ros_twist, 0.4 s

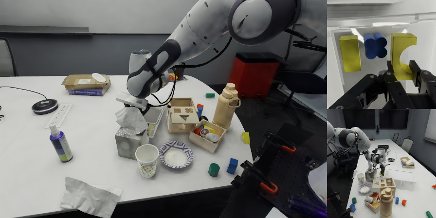R 749 114 79, 15 4 -99, 86 48 15, 30. Camera 172 513 609, 57 -59 -57, -71 -71 3

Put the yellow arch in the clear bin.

twist: {linear: {x: -0.008, y: -0.006, z: -0.048}, angular: {x: 0.02, y: 0.01, z: 0.09}}
gripper: {position: 0.000}
